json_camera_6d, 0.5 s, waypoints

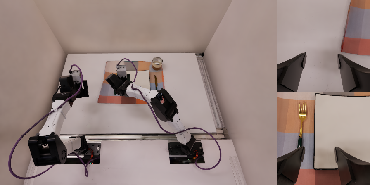R -112 -67 1051, -1 -45 89, 100 -3 0, 59. L -359 -4 951, -4 -28 96, 100 -5 2, 60. Camera 966, -1 -51 -86
{"right": {"position": [-0.112, -0.067, 1.051], "rotation": [-0.027, -0.894, -0.446, 1.000, -0.028, -0.003], "gripper": 0.059}, "left": {"position": [-0.359, -0.004, 0.951], "rotation": [-0.043, -0.959, -0.282, 0.998, -0.052, 0.023], "gripper": 0.060}}

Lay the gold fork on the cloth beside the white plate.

{"right": {"position": [-0.027, -0.084, 1.014], "rotation": [-0.124, -0.915, -0.384, 0.984, -0.163, 0.070], "gripper": 0.060}, "left": {"position": [-0.358, -0.004, 0.951], "rotation": [-0.044, -0.958, -0.282, 0.998, -0.053, 0.023], "gripper": 0.060}}
